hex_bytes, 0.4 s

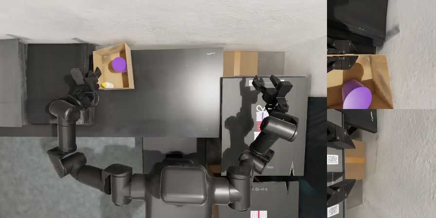R 518 1021 102, 0 71 71, 100 0 0, 81. L -415 1019 143, -5 79 61, 100 0 9, 3. Camera 1149, -3 100 -8, 100 3 0

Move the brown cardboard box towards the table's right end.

8008008008008008004208128057EF800800800FFF
